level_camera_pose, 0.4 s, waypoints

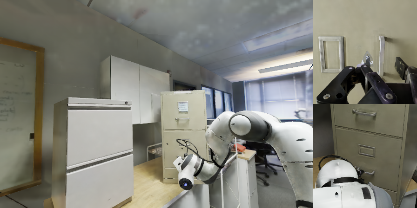R 227 372 1020, 24 -2 97, -1 100 3, 45. Camera 595, 0 -7 100, 100 3 0
R557593505524498597499600503045

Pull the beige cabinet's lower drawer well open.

R557594513524500597500600500045
